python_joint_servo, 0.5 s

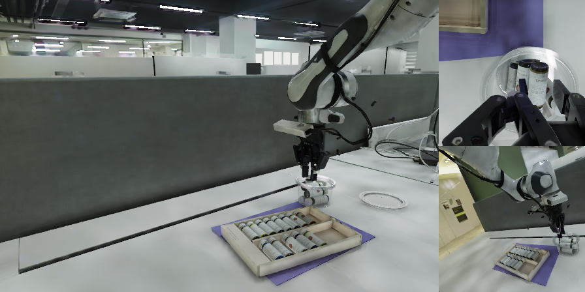R joints -18 53 2 -79 -2 132 82, 696 -216 91, -1 0 -100, 99 -16 -1, 30. Camera 150 503 393, 80 -55 -23, -57 -82 -2
arm.servo_j([-0.317, 0.931, 0.027, -1.385, -0.028, 2.302, 1.434])
arm.gripper.move(0.030)

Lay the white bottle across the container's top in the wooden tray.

arm.servo_j([-0.320, 1.004, 0.029, -1.334, -0.032, 2.329, 1.415])
